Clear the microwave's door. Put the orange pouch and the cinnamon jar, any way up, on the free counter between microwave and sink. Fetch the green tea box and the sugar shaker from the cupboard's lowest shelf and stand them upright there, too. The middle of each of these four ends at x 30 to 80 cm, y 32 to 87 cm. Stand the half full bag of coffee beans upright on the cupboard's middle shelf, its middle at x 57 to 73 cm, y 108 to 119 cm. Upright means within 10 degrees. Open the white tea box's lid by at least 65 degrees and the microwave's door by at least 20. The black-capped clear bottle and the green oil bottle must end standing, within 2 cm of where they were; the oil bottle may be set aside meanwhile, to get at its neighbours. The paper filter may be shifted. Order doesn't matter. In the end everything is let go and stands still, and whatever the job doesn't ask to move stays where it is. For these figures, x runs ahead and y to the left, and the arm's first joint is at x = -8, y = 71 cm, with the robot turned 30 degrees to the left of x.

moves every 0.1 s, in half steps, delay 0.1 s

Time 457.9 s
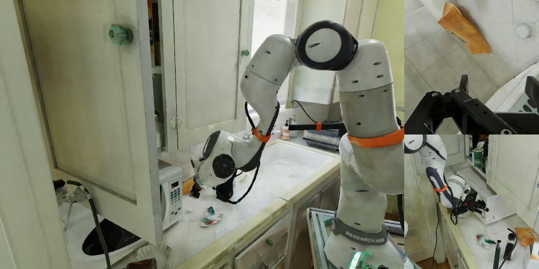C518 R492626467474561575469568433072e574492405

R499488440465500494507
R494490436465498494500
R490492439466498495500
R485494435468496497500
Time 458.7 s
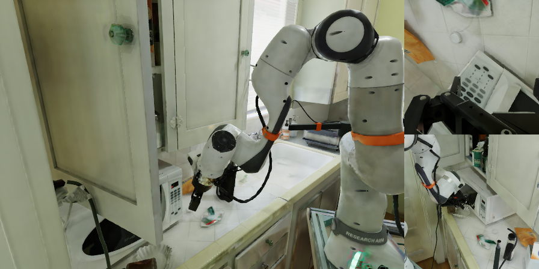C518 R490628438473585544480540411083e581488402

R454510434473486500500
R459508458480490500500
R452514460482490501500
R445520457480488500500
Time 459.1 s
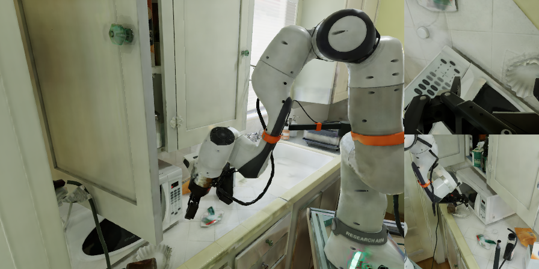C518 R487629426471590532488530405083e580488402

R436528449479484502500
R439524465482488501500
R432526468483486503500
R420528467483484503500
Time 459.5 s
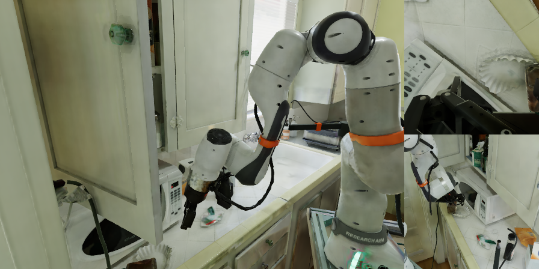C518 R483632415469593521497521402083e577490402

R411532460483482503500
R420530474486488502500
R415532471485486504500
R411536470485484504500
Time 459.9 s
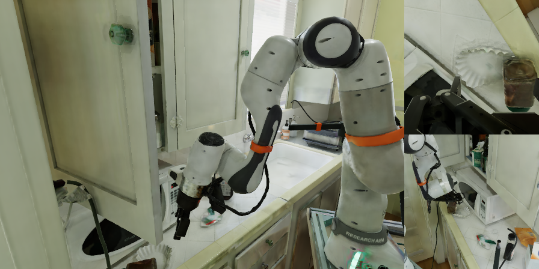C518 R477635406468594511507514401083e571493404

R406538466484482505500
R413534477485486504500
R415532481485488504500
R421530487486490502500
